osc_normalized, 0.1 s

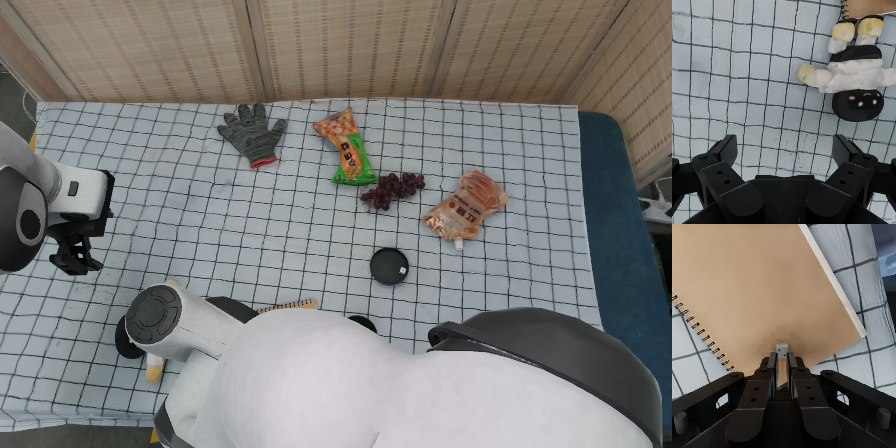R 241 189 51, 1 -2 -100, -95 32 -1, 9. L 390 385 193, 0 0 -100, -100 -5 0, 85. Camera 154 -18 874, 38 1 -93, 4 -100 0

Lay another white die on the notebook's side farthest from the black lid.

[-0.001, -0.006, -0.003, 0.000, 0.000, 0.000, 0.79, 0.000, 0.000, 0.000, 0.000, 0.000, 0.000, -1.00]
